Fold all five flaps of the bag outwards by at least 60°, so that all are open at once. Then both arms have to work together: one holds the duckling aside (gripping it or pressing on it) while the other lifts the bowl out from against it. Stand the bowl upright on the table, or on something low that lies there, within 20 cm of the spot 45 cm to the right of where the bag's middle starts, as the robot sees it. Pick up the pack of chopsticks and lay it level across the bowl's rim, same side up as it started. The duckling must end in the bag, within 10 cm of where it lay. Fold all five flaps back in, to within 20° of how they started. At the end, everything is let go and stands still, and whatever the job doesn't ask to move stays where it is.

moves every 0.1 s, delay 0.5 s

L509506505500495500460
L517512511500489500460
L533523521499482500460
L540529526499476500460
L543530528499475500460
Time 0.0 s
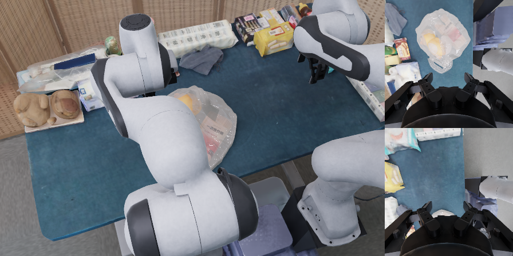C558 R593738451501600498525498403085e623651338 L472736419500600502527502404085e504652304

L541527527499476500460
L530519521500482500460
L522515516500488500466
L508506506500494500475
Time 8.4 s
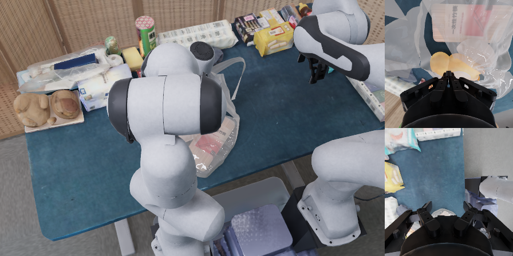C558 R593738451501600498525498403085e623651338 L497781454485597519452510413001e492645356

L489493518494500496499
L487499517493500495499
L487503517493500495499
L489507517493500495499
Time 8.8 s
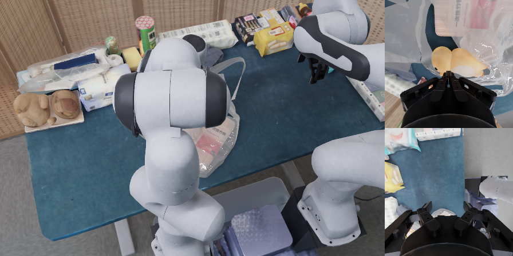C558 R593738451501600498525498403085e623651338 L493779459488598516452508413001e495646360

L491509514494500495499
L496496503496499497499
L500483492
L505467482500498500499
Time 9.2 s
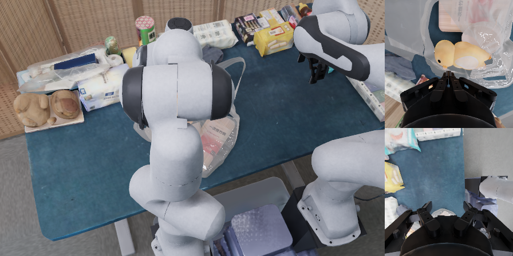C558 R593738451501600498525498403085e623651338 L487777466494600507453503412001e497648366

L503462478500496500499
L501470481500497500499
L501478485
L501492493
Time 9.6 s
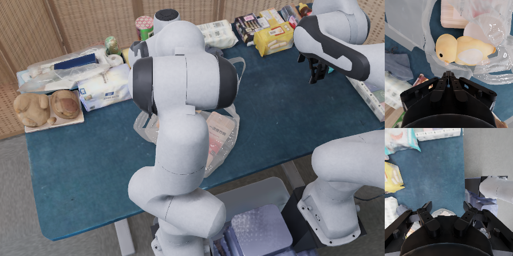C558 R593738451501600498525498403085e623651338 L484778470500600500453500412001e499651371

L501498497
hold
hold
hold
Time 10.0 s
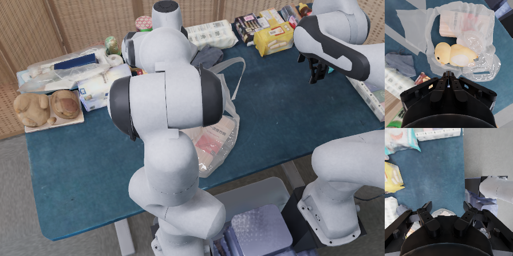C558 R593738451501600498525498403085e623651338 L485764463501600500456501410001e492646358

hold
L504505495497502495499
L508509490495504489499
L513516484493508480499
L516519481491512475499
L518520480490512472499
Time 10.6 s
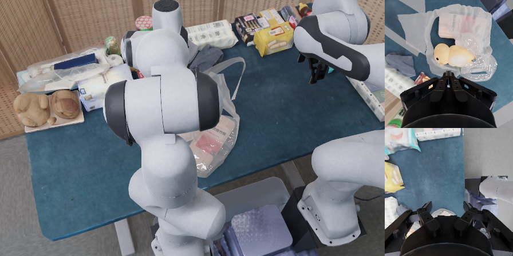C558 R593738451501600498525498403085e623651338 L486763461500600500457500410001e491645356

L517519484491511474499
L515517488494508482499
L512515492497505490499
L513515494499502496499
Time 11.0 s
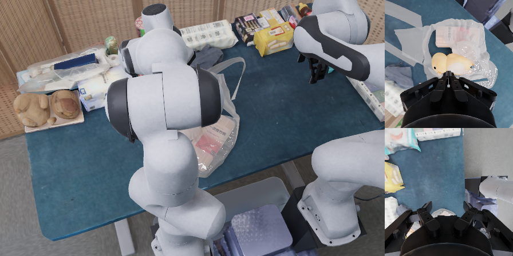C558 R593738451501600498525498403085e623651338 L490768455520598491449502414001e492646359

L512517493
L510521494
L511520495
L514508495
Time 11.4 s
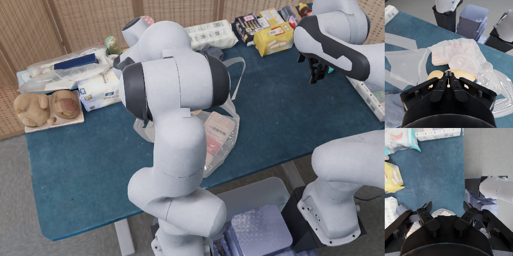C558 R593738451501600498525498403085e623651338 L497776448546585475439510421001e496650371

L516497494502500500499
L516484493504499502499
L514479491504499504499
L518477488504500506499
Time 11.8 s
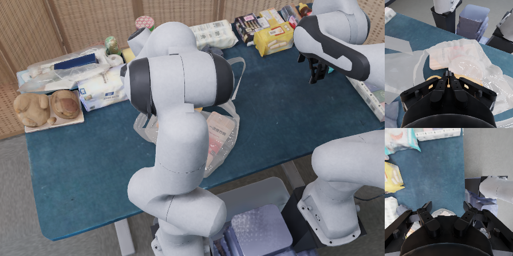C558 R593738451501600498525498403085e623651338 L501784445548584474438510422001e498652374

L521477487504500506499
L527479485505499506499
L529480483505499506499
L531484481506499507499
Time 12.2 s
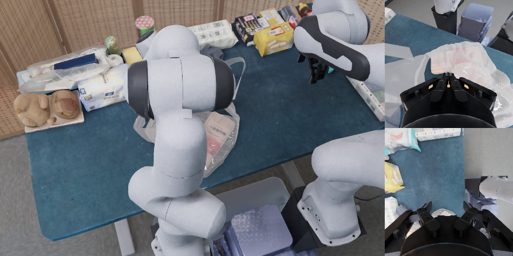C558 R593738451501600498525498403085e623651338 L508781443546586477439512422001e497649368

L534487481506499508499
L534493480506499507499
L535496481505500507499
L534501481505500507499
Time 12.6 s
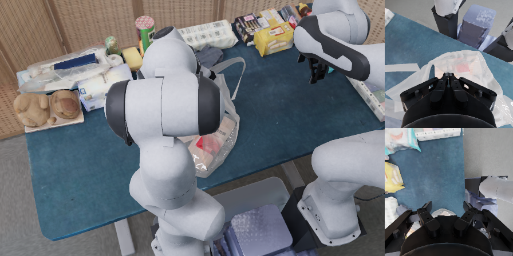C558 R593738451501600498525498403085e623651338 L518772437539590482438511422001e491645352

L535504482506499507499
L529508484506499506499
L523510487505499505499
L505493497502499503499
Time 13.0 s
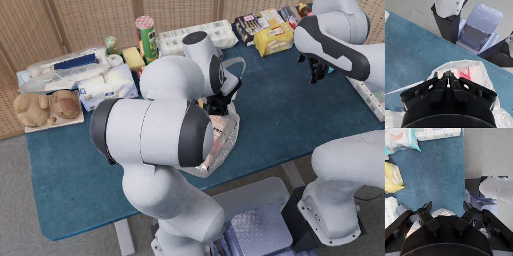C558 R593738451501600498525498403085e623651338 L532767430529595490437511423001e486644340

L493477505
L481472510498494503499
L478479508497489506499
L475493509494481511499
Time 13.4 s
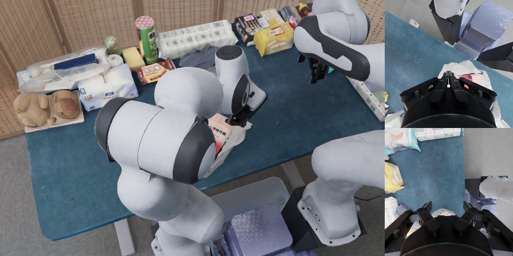C558 R593738451501600498525498403085e623651338 L546769422520598497436511424001e487644336

L471497512492474514499
L467499514492472516499
L469499514492473515499
L469500513492473515499
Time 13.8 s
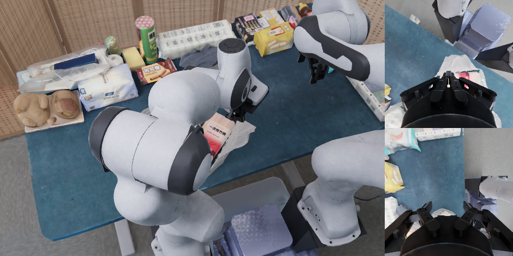C558 R593738451501600498525498403085e623651338 L542762424516599498441508419001e486644332

L469502515492472515499
L471507517493472516499
L472509518494473516499
L472514521495473516499
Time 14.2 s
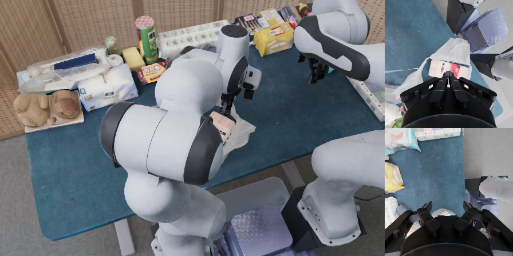C558 R593738451501600498525498403085e623651338 L530761428499599489477489403001e491644337

L473517522495472516499
L476519520496474515499
L480518517496477514499
L486516508497486509499
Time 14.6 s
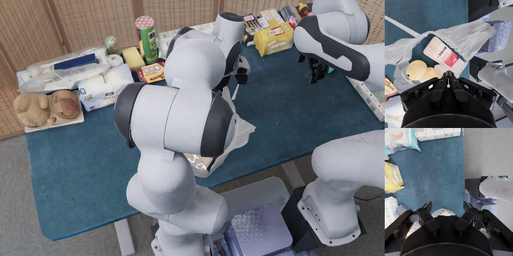C558 R593738451501600498525498403085e623651338 L516763434485596475523478405001e496645349

L489516502498493504499
L491519495500497501499
L492521492
L494521490
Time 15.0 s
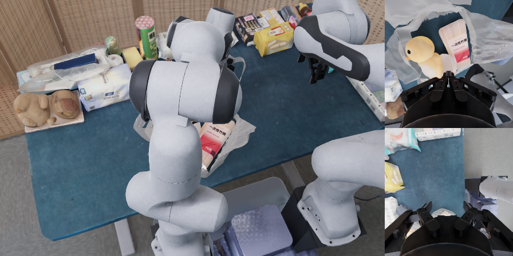C558 R593738451501600498525498403085e623651338 L505771442477589460563482424001e500649367

L495520491
L494505489502500499499
L494493487504500498499
L496477483508500496499
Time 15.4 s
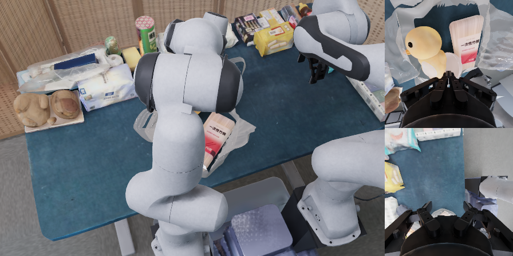C558 R593738451501600498525498403085e623651338 L501778442476586455571485432001e502652374

L497472481510500495499
L494473473511500494499
L491475468512501493499
L486480462514501492499
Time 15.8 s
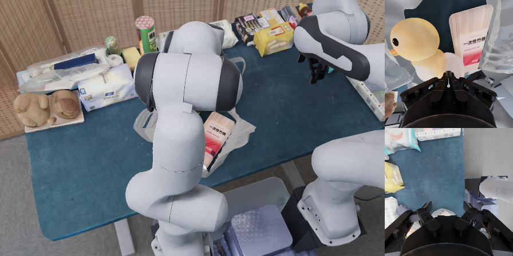C558 R593738451501600498525498403085e623651338 L499784437476587457571485431001e501652372

L484484460514500492499e486504410
L481493460513500492499e491514413
L480498461513500492499
L483504466506500492499
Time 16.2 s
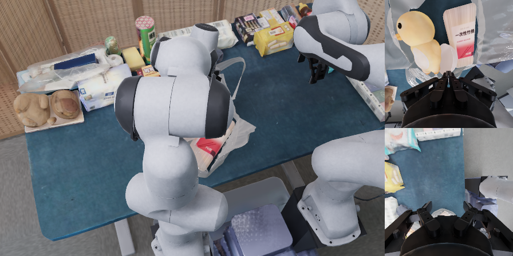C558 R593738451501600498525498403085e623651338 L497773429483594470571490430001e495645350

L484506471500500493499
L493491493497501497499
L503475509
L511473522501508504499
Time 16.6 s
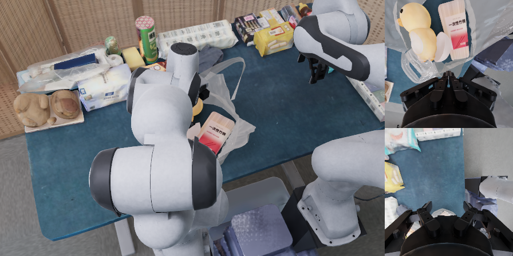C558 R593738451501600498525498403085e623651338 L490767413494599489570496429001e489647317

L513483527501515507499
L516498538500522512499
L517503548499527515499
L516509551489524514499
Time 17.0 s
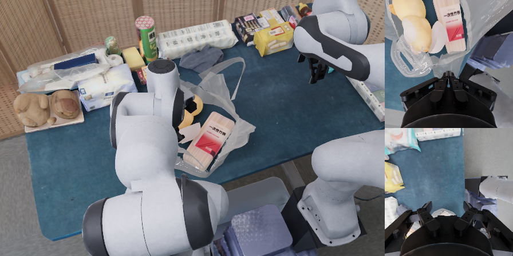C558 R593738451501600498525498403085e623651338 L486766405501600491569493428001e487652303

L513513548480519514499
L508510540481513511499
L509505530487510508499
L501498509494505503499
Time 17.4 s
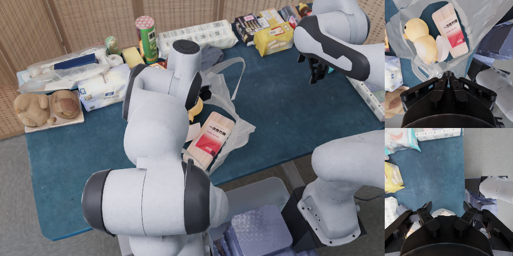C558 R593738451501600498525498403085e623651338 L492760418486599494548501412001e488649315

L498497502
L499500498
hold
hold
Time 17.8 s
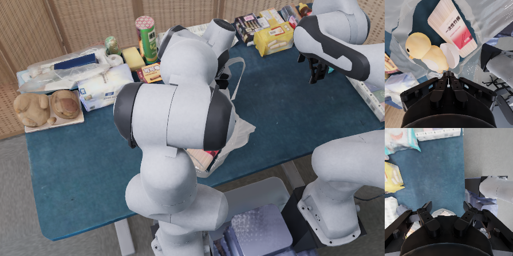C558 R593738451501600498525498403085e623651338 L497766436465591478524486404001e496644349

hold
hold
R500500500500500500460 L494512497
R500500500500500500460 L489525494
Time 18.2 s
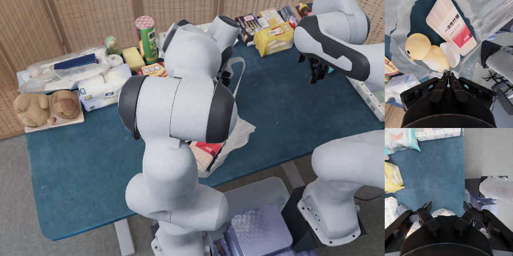C558 R593738451501600498525498403085e623651338 L497765437463590476522483404001e497645353

R500500500500500500460 L484536492
R500500500500500500460 L485535493
R500500500500500500465 L489527495
R500500500500500500474 L491522496
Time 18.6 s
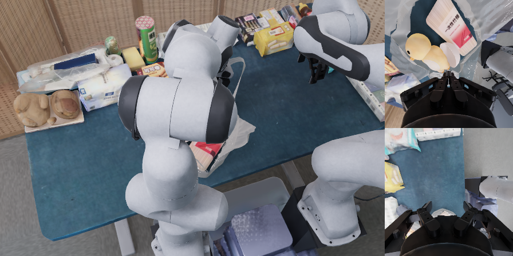C558 R593738451501600498525498403083e623651338 L497766437463590476522483404001e497645354

R500500500500500500484 L491519496
R500500500500500500493 L491520496
R488502504499494500500 L489509497502499497499
R475504509498488500500 L487498499504499495499
